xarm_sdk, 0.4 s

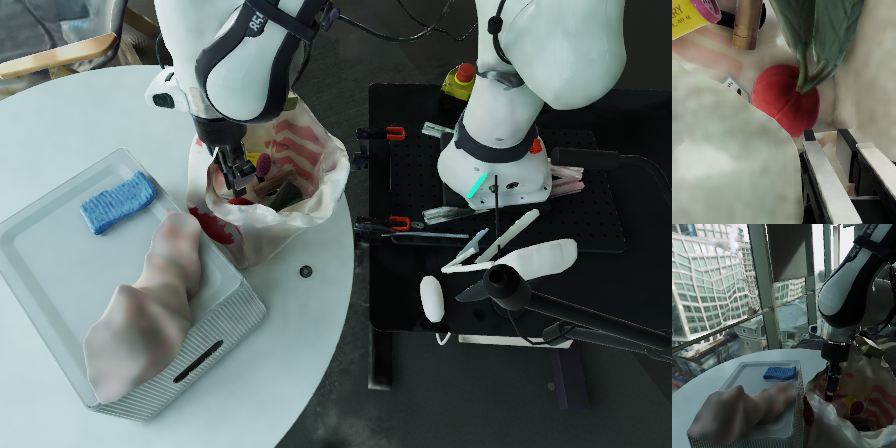R 437 135 150, -1 22 -98, -66 73 17, 21. Camera 243 514 777, 3 -45 -89, -100 -7 0
arm.set_servo_cartesian([437.3, 135.1, 150.3, 170.1, 8.0, -139.3])
arm.set_gripper_position(205)

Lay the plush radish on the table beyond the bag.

arm.set_servo_cartesian([449.0, 121.1, 126.3, 167.1, 10.9, -150.0])
arm.set_gripper_position(765)
